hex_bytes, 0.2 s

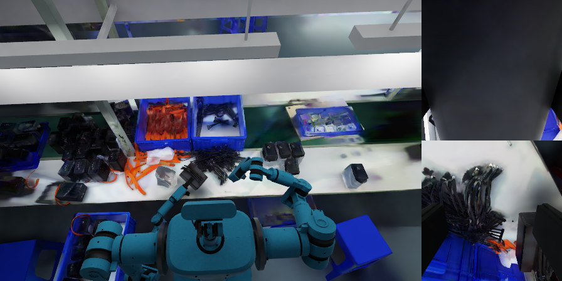R 112 1261 622, -32 92 22, -63 -3 -77, 60. L -154 1360 624, 61 1 79, -31 93 22, 70. Camera 1470, -1 83 56, 100 2 0

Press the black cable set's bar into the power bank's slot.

8097FB7F97FB7FA81129B8038167FF7FB7FC8D1705
